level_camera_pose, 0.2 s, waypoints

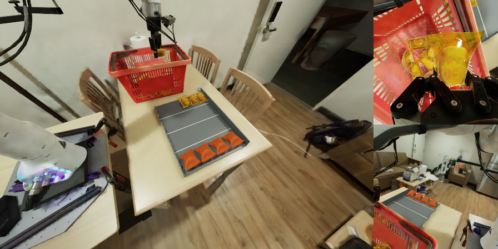R -179 288 755, -5 99 -10, -13 -11 -99, 52. Camera 575, 0 80 61, 100 1 0
R455572439495599490487489401052

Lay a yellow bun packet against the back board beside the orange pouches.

R466563426496600494471493405052
